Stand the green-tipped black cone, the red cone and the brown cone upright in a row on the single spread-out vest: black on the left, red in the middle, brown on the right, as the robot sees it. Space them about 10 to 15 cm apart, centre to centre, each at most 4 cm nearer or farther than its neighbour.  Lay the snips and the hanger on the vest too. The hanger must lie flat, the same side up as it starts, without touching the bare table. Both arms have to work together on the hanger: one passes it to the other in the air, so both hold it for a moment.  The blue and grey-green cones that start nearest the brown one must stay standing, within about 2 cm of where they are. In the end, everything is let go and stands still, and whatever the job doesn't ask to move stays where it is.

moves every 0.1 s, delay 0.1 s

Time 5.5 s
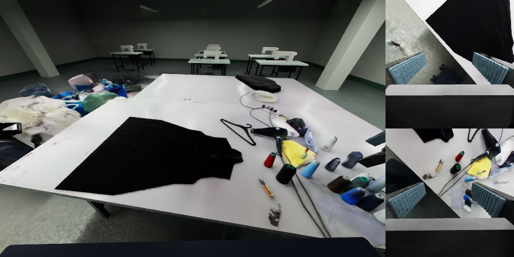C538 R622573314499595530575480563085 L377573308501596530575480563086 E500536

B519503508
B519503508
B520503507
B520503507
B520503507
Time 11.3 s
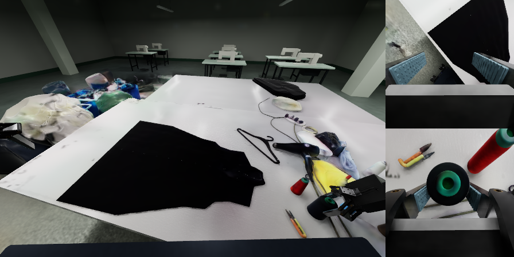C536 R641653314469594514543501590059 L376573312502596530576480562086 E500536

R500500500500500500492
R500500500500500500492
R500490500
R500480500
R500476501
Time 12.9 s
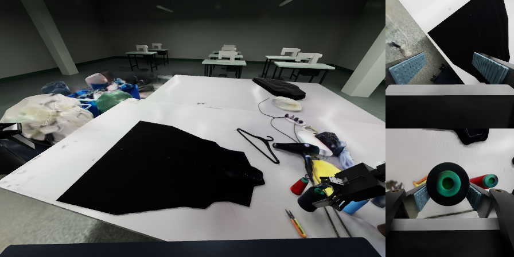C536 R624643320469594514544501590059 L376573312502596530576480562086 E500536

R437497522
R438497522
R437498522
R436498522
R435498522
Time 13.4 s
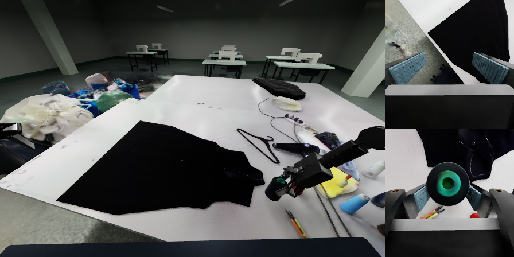C536 R591642330468594514544502590059 L376573312502596530576480562086 E500536

R435497522
R435497522
R435498522
R435498521
R435497521
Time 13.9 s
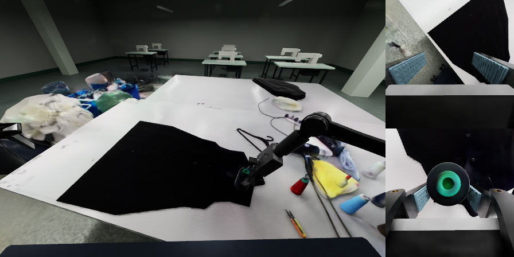C536 R557641342469594513543502590059 L376573312502596530576480562086 E500535

R435497521
R434498521
R434498521
R435498520
R435501520
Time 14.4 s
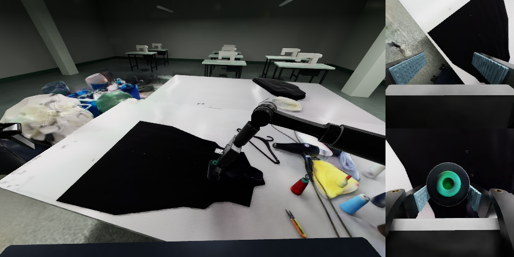C536 R524640353469594513543501590059 L376573312502596530576480562086 E500535

R436504520
R446513516
R454520513
R471522507
R484522502
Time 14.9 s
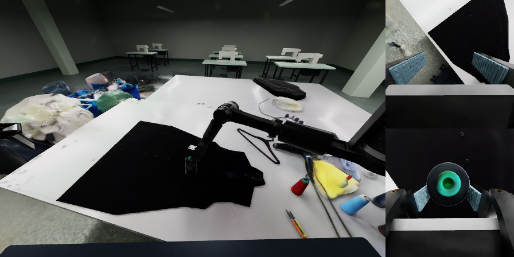C536 R498645362469594514543501590059 L376573312502596530576480562086 E500535

R494515501
R498507500
R499503500500500499524
R499501500500500499524
R499500500500500500520
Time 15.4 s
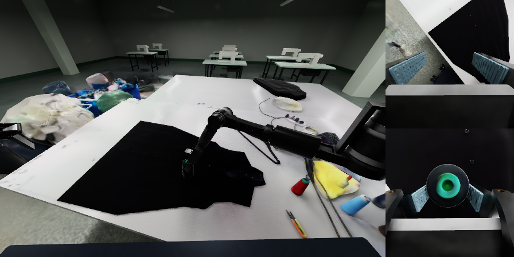C536 R493651363469594514542501591069 L376573312502596530576480562086 E500535

R500500500500500500507
hold
hold
R504493499
R508486497
R521477495
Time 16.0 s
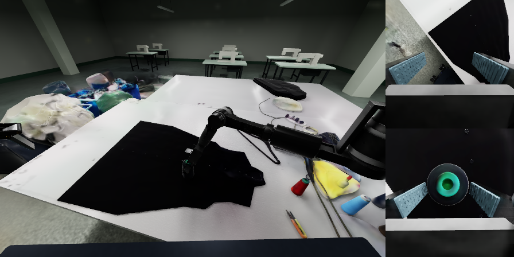C536 R494651363469594514542500591081 L376573312502596530576480562086 E500535

R532470492
R547474492499500499500
R556482491
R561489491499501498496
R564495490
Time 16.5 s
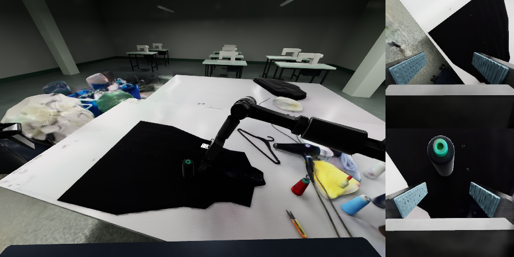C536 R516638358471595512542501591081 L376573312502596530576480562086 E500535

R563498490499501498495
R565499491
R563500490499501498500
R564500490499501498500
R563500490499500498500
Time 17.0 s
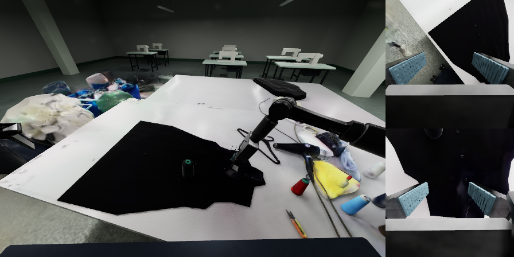C536 R546638353474596511542501591077 L376573312502596530576480562086 E500535

R563500490499501498500
R562500490499501498494
R562500490499501498494
R562499489499501498493
R563499489
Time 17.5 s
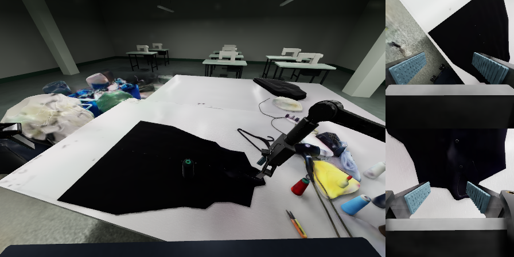C536 R580638348478597510542500591071 L376573312502596530576480562086 E500536

R562500489499501499500
R564500489498502498500
R563500489498502498495
R562500489499501498495
R558500490499501498495
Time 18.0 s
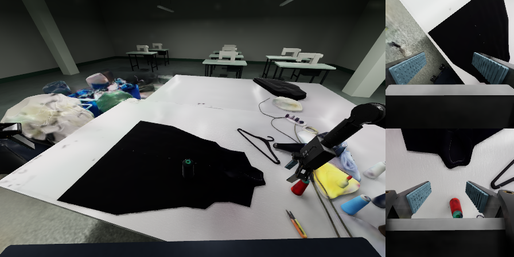C536 R616638342481598507542501591067 L376573312502596530576480562086 E500536

R554500491
R537500494
R523500496500501499500
R510500498
R502499499
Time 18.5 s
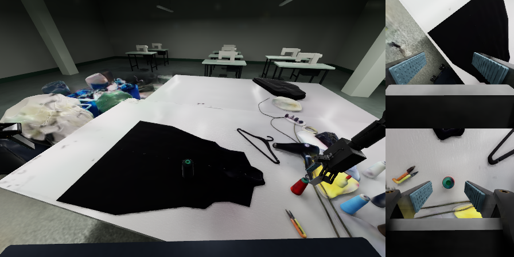C536 R636638339483598507543501590064 L376573312502596530576480562086 E500536

hold
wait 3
R499511500
R499522501
R497535501
R495542501
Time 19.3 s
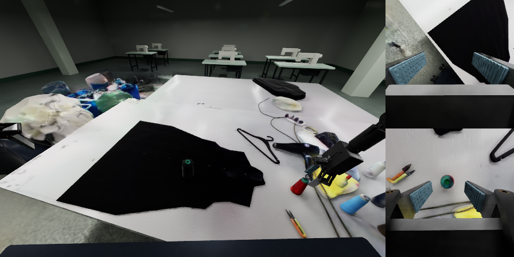C536 R637644340484598507543500590064 L376573312502596530576480562086 E500536

R496530500
R497517500
R498507500499499500466
R499502499499499500466
R500500500500500500476
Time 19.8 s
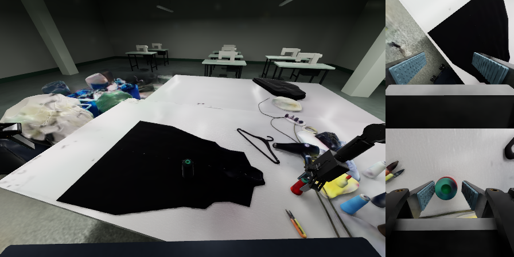C536 R635655340484598507542501591046 L376573312502596530576480562086 E500536

R500500500500500500493
R500500500500500500493
R500500500500500500493
R500490500
R500480500
R500476501
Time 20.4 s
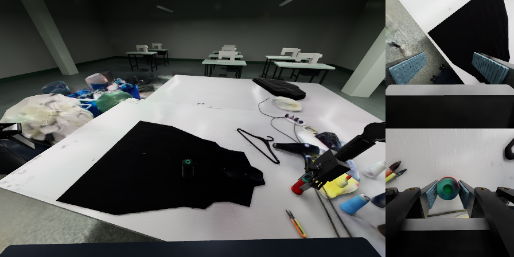C536 R635652340484598506542501591038 L376573312502596530576480562086 E500536

R500476501
R500485501
R500496501
hold
hold
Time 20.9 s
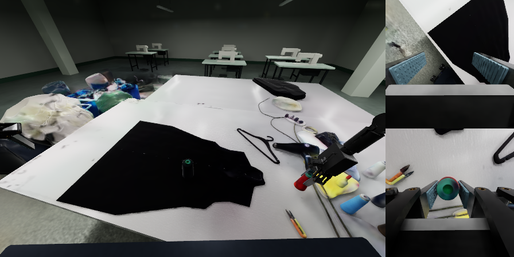C536 R635645340484598507542501591038 L376573312502596530576480562086 E500536

R492500501500500500504
R483499503
R465498506
R450498509
R440497511
R436497511
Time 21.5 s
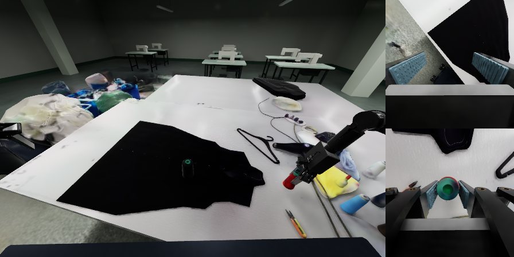C536 R621645342484598506543502590038 L376573312502596530576480562086 E500536

R433497512
R433497512
R434497511
R432497511
R434497511
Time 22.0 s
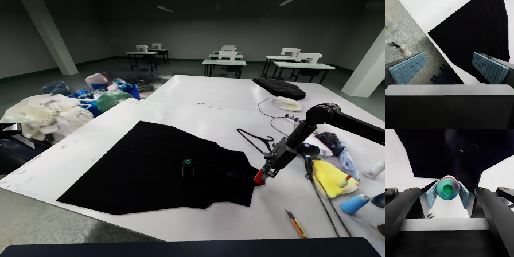C536 R583643347484599506543502590038 L376573312502596530576480562086 E500536

R432497511
R433497511
R432497510
R434500510501499500500
R433503510
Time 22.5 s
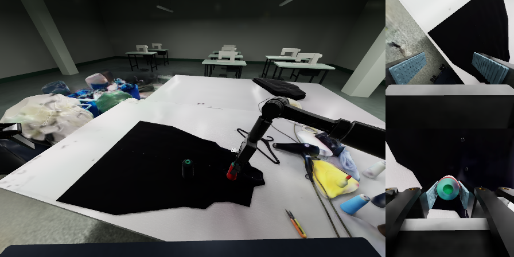C536 R548642353484599506543502590038 L376573312502596530576480562086 E500535

R442512509
R451520507
R470522504
R483522501
R494515500
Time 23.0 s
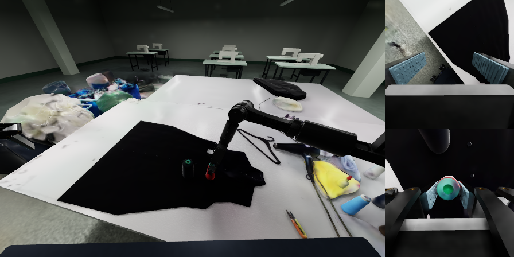C536 R524649357484598507542501591038 L376573312502596530576480562086 E500535

R498508499
R500503500500501499525
R500501500500500500525
R499500500500500500520
R500500500500500500506
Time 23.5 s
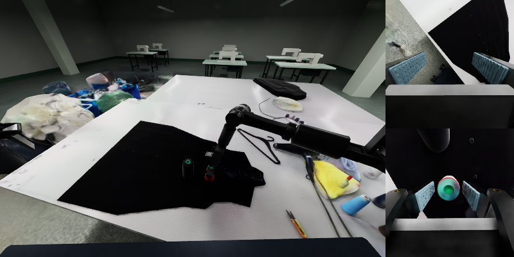C536 R523653357484599507543500590059 L376573312502596530576480562086 E500535

hold
hold
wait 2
R504494499
R508487497
R523479493500501500500
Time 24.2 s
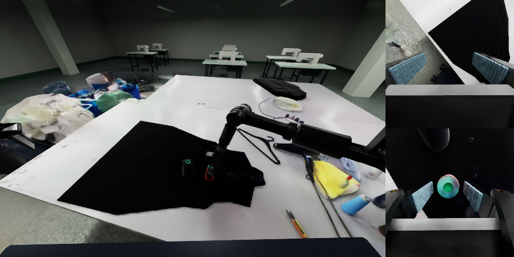C536 R524651357484599507543501590061 L376573312502596530576480562086 E500535

R536475488500502499500
R549480485499503499500
R558485481499504499500
R562490480499504498500
R561494481499504498500
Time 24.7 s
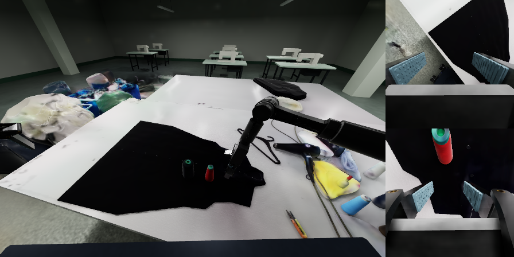C536 R547642349486599506546501589061 L376573312502596530576480562086 E500536

R563495481499505499500
R563495479499504499500
R564495479499504499500
R563495480499505499500
R563495480499505499500
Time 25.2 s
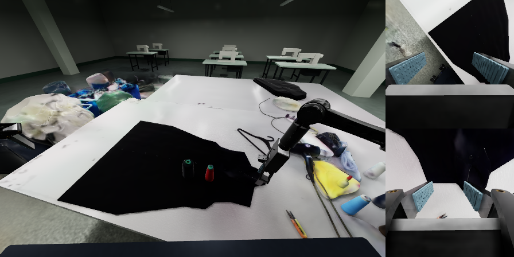C536 R581639338489599505552501586061 L376573312502596530576480562086 E500536

R563495480499504499500
R562495478499504498500
R562495478499505498500
R562495479499505499500
R562496479499505499500
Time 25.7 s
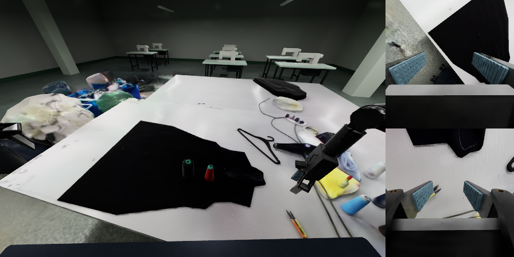C536 R613637327492600504557501582061 L376573312502596530576480562086 E500536

R562496479499505499505
R563495479499504499505
R563495479499505499505
R561495479499505499500
R562495478499505498500
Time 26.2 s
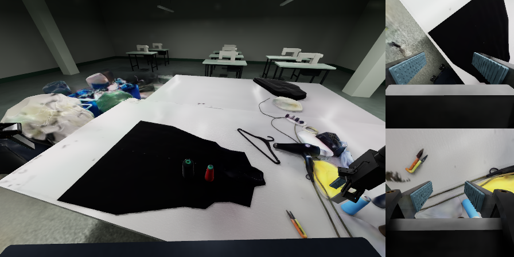C536 R646634317495600502562502578064 L376573312502596530576480562086 E500536

R561495478499504498500
R561495479499504499500
R562495479499505499500
R561497479499505499500
R560499479500504498500
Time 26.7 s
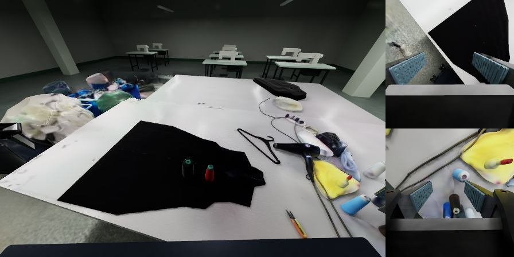C536 R680632306498600500567501574064 L376573312502596530576480562086 E500536

R553506481500504498500
R545513484499503499500
R530514489
R515512495
R506506498
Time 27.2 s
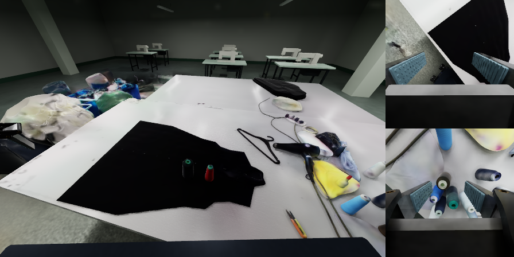C536 R703636298500600500571500571064 L376573312502596530576480562086 E500536

R501502499
hold
hold
R497509496
R494518491500501500500
R494530489
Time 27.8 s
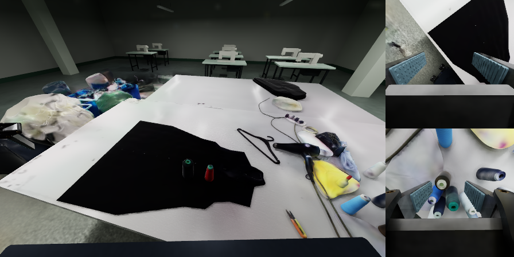C536 R703640297500600500571500571064 L376573312502596530576480562086 E500536

R494539491
R497530493
R499517496
R500507499500500500471
R500502499500500500471
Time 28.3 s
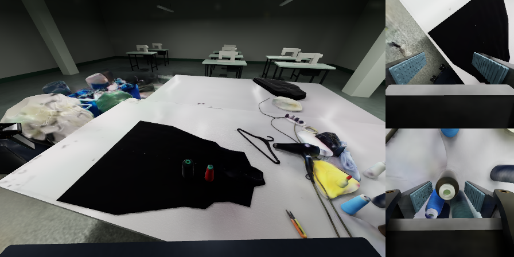C536 R701653295500600500571500570061 L376573312502596530576480562086 E500536

R500500500500500500479
R500500500500500500493
R500500500500500500493
R500500500500500500493
R500490500
R500480500
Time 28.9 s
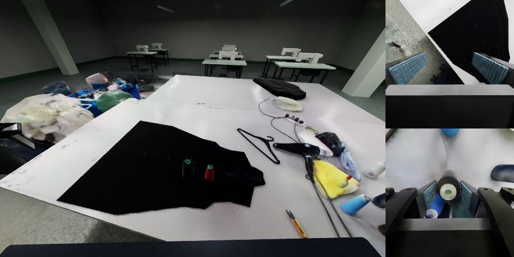C536 R701653294500600500571500570043 L376573312502596530576480562086 E500536

R500476501
R500476501
R500485502
R500496501
hold
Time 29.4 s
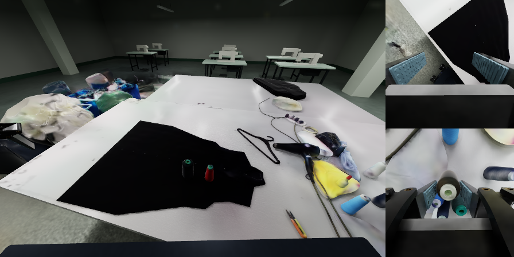C536 R701643295500600500571500570043 L376573312502596530576480562086 E500536

hold
R500492500500500500504
R500484500
R498467502
R496453503
R486449509
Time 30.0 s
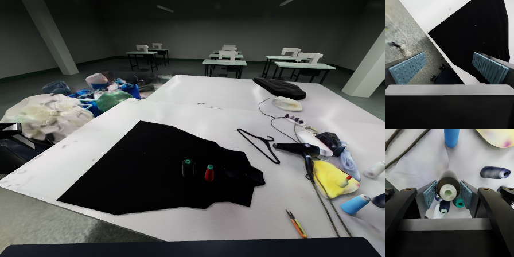C536 R700633294500600499571501570044 L376573312502596530576480562086 E500536

R477450512
R464466516
R453480521
R446494522
R445504522
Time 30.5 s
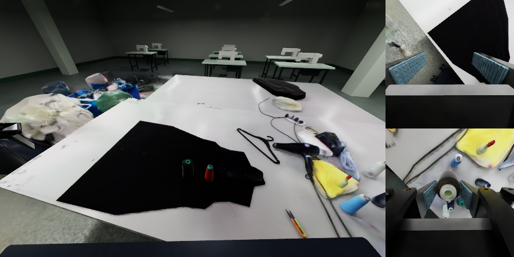C536 R682615302500600500572500569044 L376573312502596530576480562086 E500536

R444508522
R443511523
R442512523
R442511523
R443511523
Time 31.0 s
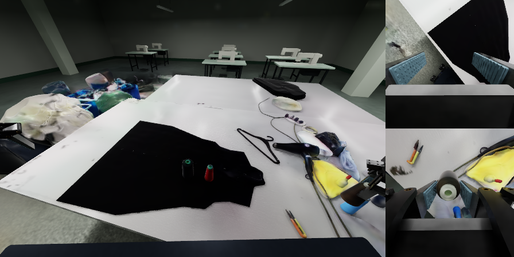C536 R652620314500600500572500569044 L376573312502596530576480562086 E500536

R444511522
R443511522
R442511522
R442511522
R442511523
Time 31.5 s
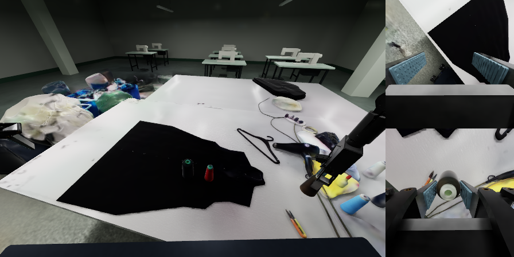C536 R625625324500600500572500569044 L376573312502596530576480562086 E500536

R443511522
R441512522
R441511522
R442511523
R442512523
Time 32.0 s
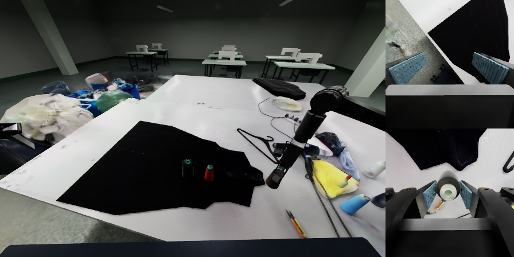C536 R591631337500600499572500570044 L376573312502596530576480562086 E500536

R441512522
R443516521
R444519521
R454524516
R463528512
